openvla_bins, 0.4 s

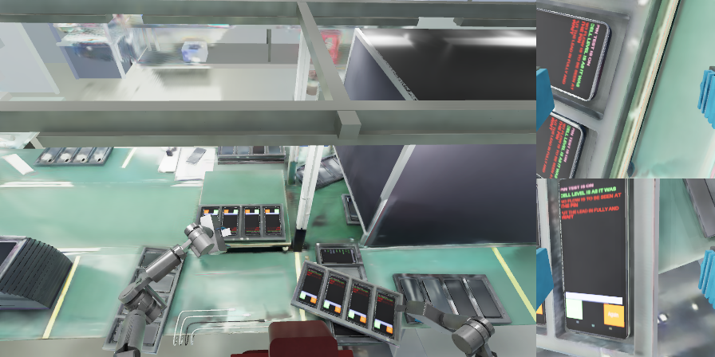R 523 503 1035, -21 33 92, 87 50 2, 74. L -185 254 1198, 22 28 93, 29 89 -34, 74. Camera 1220, 2 -69 -72

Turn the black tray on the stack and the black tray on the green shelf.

128 128 128 128 128 128 255 80 104 116 144 131 167 255
